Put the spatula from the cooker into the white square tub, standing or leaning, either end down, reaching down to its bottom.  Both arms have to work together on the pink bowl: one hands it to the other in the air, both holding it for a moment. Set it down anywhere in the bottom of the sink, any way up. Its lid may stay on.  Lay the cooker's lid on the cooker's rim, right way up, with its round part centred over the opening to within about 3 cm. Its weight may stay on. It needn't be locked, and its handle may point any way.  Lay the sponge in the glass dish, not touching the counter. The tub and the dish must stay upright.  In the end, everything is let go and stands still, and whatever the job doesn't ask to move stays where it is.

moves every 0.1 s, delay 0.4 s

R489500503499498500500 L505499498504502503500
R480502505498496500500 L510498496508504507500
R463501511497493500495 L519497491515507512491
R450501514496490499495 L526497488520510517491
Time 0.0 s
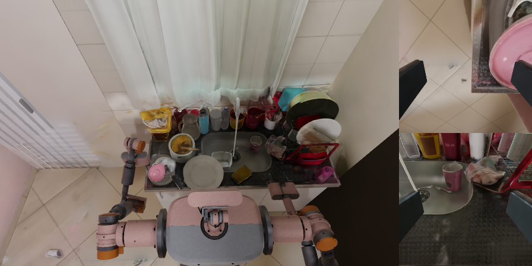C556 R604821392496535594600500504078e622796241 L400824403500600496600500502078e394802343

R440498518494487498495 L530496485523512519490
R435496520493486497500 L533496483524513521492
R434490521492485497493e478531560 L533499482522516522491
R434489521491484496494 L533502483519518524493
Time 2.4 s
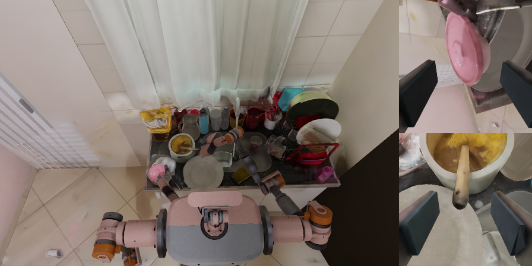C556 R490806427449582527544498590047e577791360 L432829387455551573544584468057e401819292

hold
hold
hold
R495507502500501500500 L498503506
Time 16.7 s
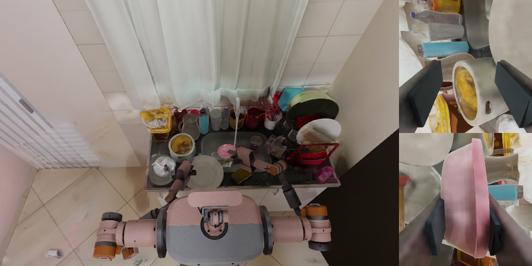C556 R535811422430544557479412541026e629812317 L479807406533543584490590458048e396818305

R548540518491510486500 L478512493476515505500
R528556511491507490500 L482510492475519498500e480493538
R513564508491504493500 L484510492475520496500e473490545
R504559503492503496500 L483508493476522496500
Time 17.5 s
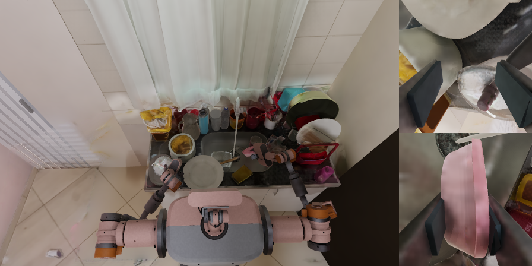C556 R576841438472579555463439570026e637806329 L456820400511588547451546426048e413814322

R500520499 L487507495480516498500
R500512499 L491504496486511499500
R500505499 L494502498492506499500e486490514
R501504498 L497501499496503499500e487495507
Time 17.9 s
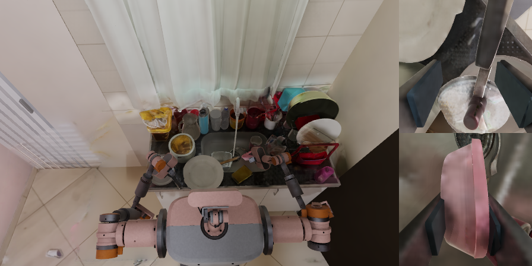C556 R576855438475581552463442572026e634808328 L450824396526596508430524432048e405808336

R501504498 L497501500
R501504497
R501504497
R501504498
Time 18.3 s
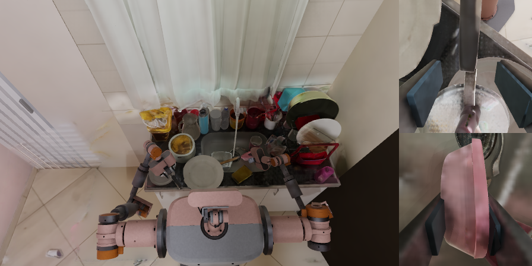C556 R576857440474580554463440571026e633808327 L447825394528595487422515440048e402804343

R501504498
R501504497
R501504497
R501503497498500500540 L504512500501501500500
R501503497498500500540 L507523500501502500500
R501501500500500500524 L507526498
L506524497500501500500
L505521497e490504492
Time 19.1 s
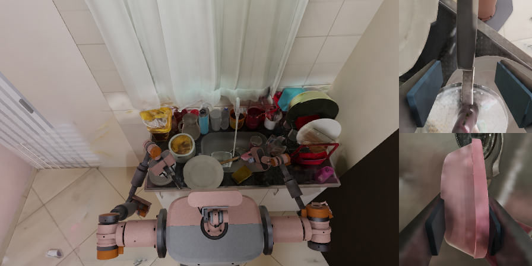C556 R576857439474581553463441572035e633808327 L447826394528595487421515440048e400804343

L504520496e489503494
R501494497 L502512497500500500460
R503489494 L501504498500500500460
R504486493 L500500499500500500471
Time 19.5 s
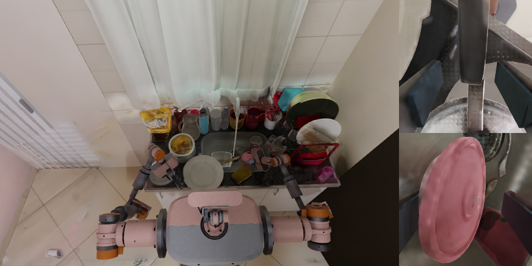C556 R577859438474581552463442573068e633808327 L450835394528595487420516442048e400806340

R504486493 L500500500500501500478
R504481492 L500501500500501500479
R506477490 L500500500500500500479
R506465484498501502500
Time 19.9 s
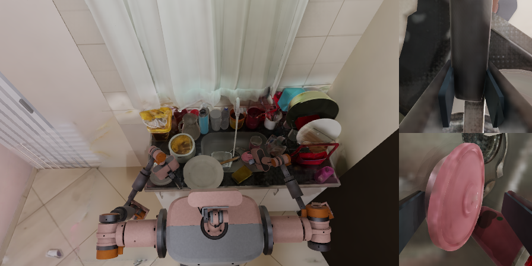C556 R577856437474581552463442572068e634808326 L450839393528595487420515442022e397806338

R505455478496501504500 L500500500
R497455475490501510500 Le494498502
R489460473484503516500 Le494498502
R483464472480504520507
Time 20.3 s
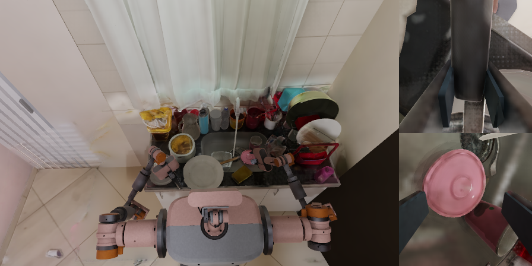C556 R578847432474582551463443573068e637807325 L450839393528595487420515442022e397806338

R481467471478503522507
R479478473477497518500
R478488475478491514500
R478506481480483507500
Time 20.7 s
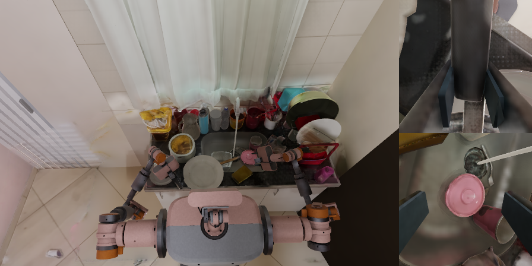C556 R576831420461585536475453585071e639804329 L450839393528595487420516442022e396806338

R479521486483476501500
R482525489486476498500
R484523490488478498500
R488516493491484498500
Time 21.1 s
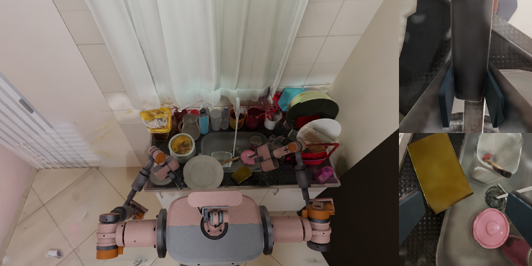C556 R568824409442581504476478595075e634803338 L450839393528595487420516442022e396806338

R492510496494490499500
R496505499497495500500
R499502500
hold
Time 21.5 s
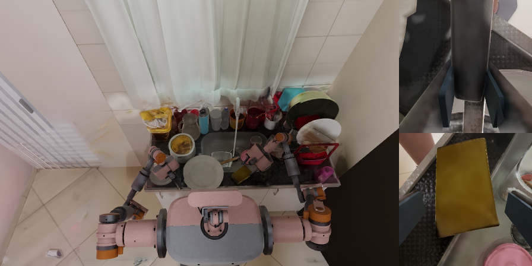C556 R562834404448580470446496584075e626798351 L450839393528595487420516442022e396806338

hold
hold
R496507497 L499492499500499501490
R492513495 L499484499
